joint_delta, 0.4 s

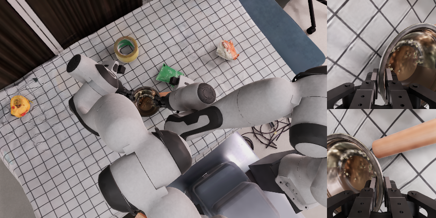R joints 22 30 22 -129 46 187 -13, 487 129 46, 30 36 -88, -57 -68 -47, 9. L joints 5 36 0 -102 -22 115 14, 568 230 47, -31 -37 -88, -57 -67 48, 8. Camera 227 242 1184, 20 -10 -97, -44 -90 0

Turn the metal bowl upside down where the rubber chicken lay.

R401418564479522368471492 L474459519515540412401492
